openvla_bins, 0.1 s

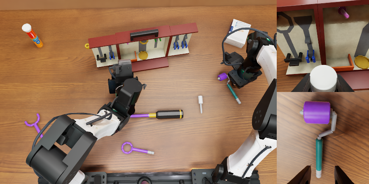R 384 -34 914, 4 38 92, 87 -46 15, 31. L -63 -86 867, -13 -76 64, 99 -9 10, 28. Camera 919, 0 -32 -95

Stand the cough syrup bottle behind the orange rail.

128 128 128 128 128 128 85 139 123 132 128 121 115 0
